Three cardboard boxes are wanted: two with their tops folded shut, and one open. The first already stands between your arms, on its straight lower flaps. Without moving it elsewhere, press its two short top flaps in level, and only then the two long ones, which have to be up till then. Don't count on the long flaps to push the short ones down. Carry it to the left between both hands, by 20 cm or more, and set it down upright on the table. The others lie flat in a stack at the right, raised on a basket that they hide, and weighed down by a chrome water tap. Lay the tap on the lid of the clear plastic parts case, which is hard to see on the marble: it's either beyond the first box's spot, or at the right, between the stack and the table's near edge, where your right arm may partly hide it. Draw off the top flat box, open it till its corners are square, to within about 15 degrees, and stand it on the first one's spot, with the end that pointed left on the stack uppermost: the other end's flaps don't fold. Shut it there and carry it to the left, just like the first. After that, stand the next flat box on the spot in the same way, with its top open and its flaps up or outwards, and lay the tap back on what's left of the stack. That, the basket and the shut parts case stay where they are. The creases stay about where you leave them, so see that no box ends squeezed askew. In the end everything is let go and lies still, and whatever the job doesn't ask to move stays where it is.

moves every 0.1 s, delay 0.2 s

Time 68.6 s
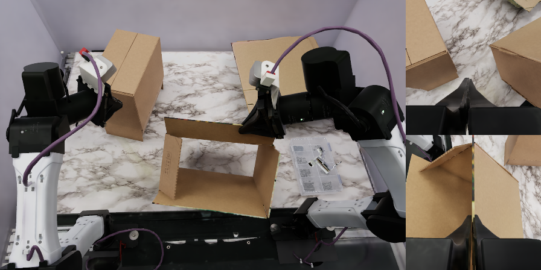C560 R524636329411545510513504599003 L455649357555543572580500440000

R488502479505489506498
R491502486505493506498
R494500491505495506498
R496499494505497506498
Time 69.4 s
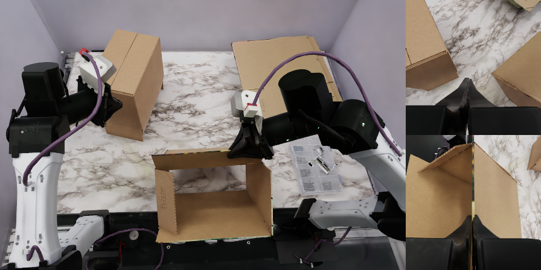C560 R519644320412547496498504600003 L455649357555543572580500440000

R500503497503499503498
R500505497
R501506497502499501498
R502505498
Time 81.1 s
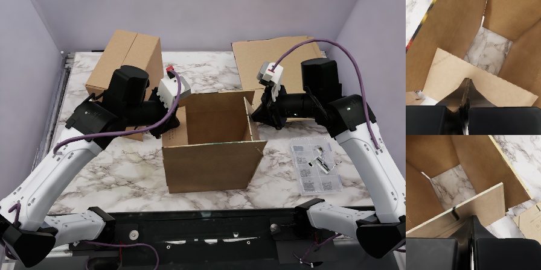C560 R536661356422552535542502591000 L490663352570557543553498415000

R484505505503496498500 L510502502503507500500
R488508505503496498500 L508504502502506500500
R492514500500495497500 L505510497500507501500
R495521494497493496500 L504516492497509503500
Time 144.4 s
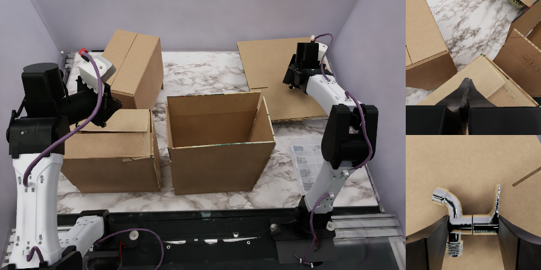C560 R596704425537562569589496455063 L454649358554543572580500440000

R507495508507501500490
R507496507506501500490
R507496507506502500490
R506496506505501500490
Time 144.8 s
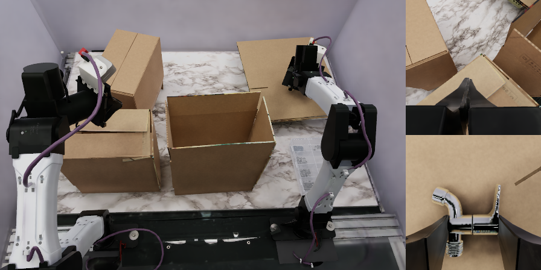C560 R596706425537562569589496456063 L454649358554543572580500440000

R506496506505501499490
R507496505504501499490
R506496505504501500490
R506495505504501500490
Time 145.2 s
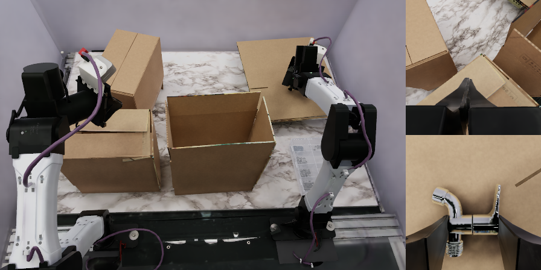C560 R596706426537561570589497455063 L454649358554543572580500440000

R506495505504501500490
R506496505504501499490
R504495504503501499490
R502495504
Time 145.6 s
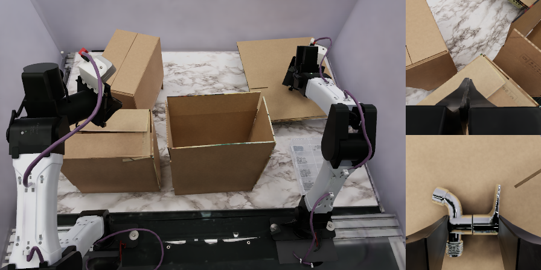C560 R596706426537561570589498455063 L454649358554543572580500440000

R501495503
R501495502
R500495502
R500496501
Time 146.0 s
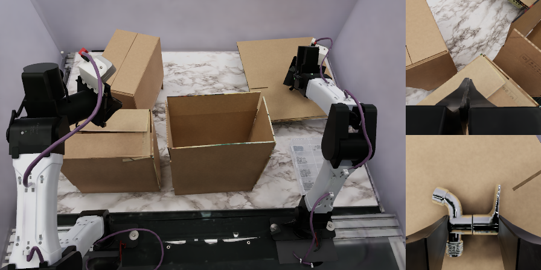C560 R597706427538560571589498455063 L454649358554543572580500440000

R500496501
R500496501
R500496501
R501497501
R500497501
R500497501
R500497501
R500497501
R500497501
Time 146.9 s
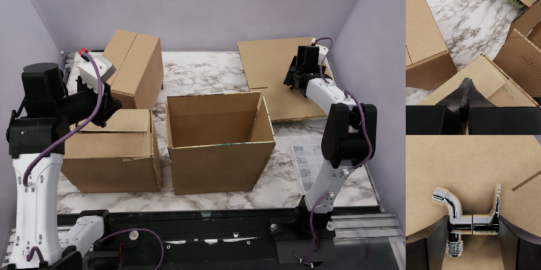C560 R597706427538559571589498454063 L454649358554543572580500440000

R499497501
R499497501
R499497501
R499497501501500501523
R499497501501500501523
R499497501501500501522
hold
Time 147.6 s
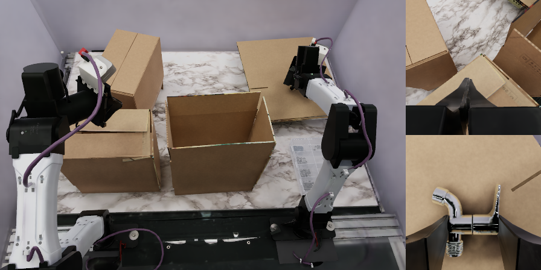C560 R597705427538559571589498454072 L454649358554543572580500440000

R500502497
R500503497
R500503497
R499497494496500500500
R500490491495500500500
R500481491495500500500
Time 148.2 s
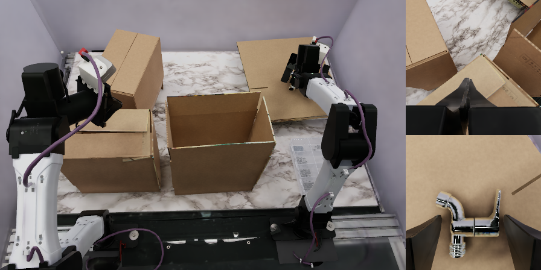C560 R597704428538558572589498454084 L454649358554543572580500440000

R500475492496500500500
R500467484496500500500
R500461476496500500500
R501450468499500500500
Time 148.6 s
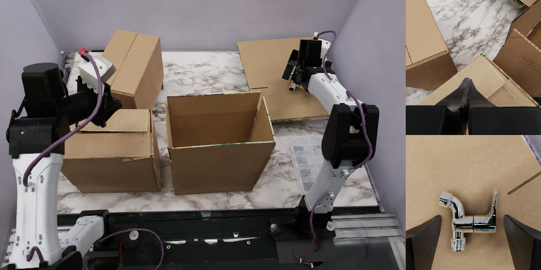C560 R597699427538560570589497454084 L454649358554543572580500440000

R502441465502500500500
R502457473
R502477482
R502500491497500500500
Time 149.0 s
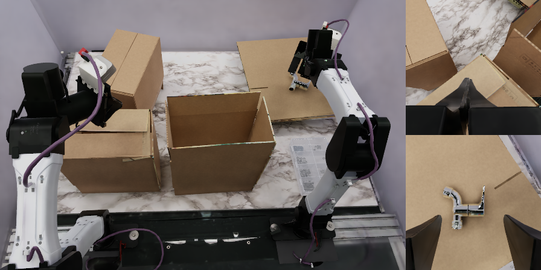C560 R598683421538558572589498454084 L454649358554543572580500440000

R502514494494500500500
R502514496494500500500
R502513496495500500500
R501512497496500500500
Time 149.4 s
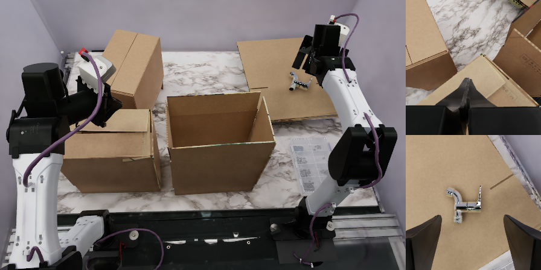C560 R598677418538556574589500454084 L454649358554543572580500440000

R501510499497500500500
R501509500
R500508500
R500507500
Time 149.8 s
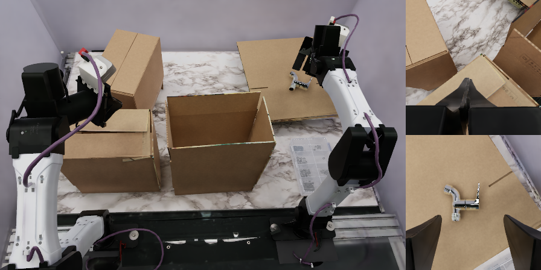C560 R598678418538557573589499454084 L454649358554543572580500440000

R499505500
R499503499
R499502499
R499502500
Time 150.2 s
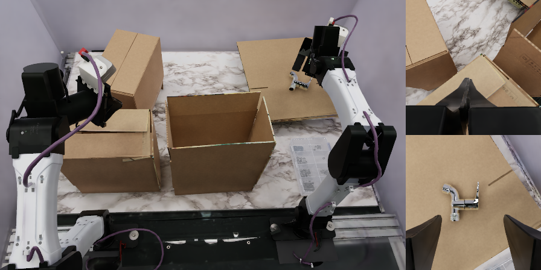C560 R598679418538558572589498454084 L454649358554543572580500440000

hold
hold
hold
hold
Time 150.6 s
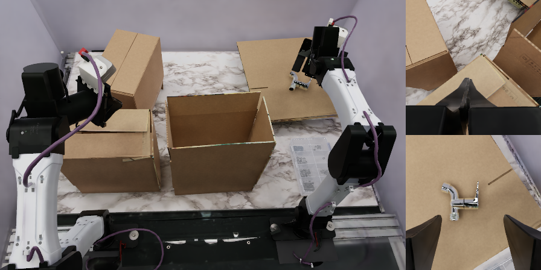C560 R598680418538559571589498454084 L454649358554543572580500440000

hold
hold
hold
hold
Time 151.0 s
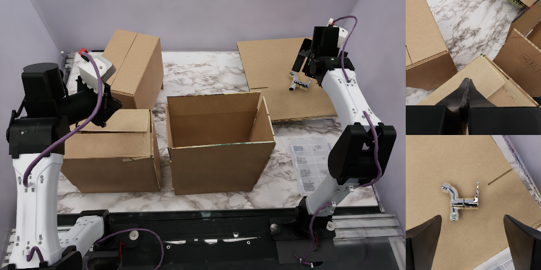C560 R598680418538559571589498454084 L454649358554543572580500440000

hold
hold
hold
hold
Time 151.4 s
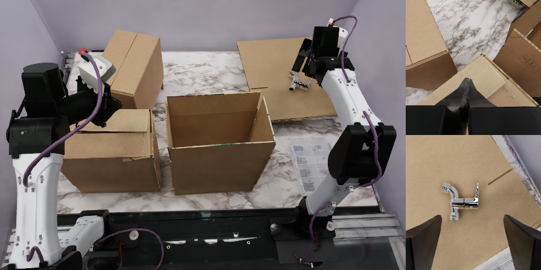C560 R598680418538559571589498454084 L454649358554543572580500440000

hold
hold
hold
hold
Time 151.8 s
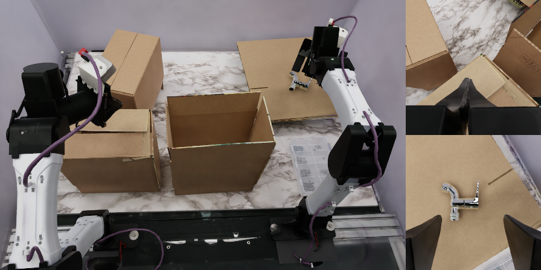C560 R598680418538559571589498454084 L454649358554543572580500440000

done
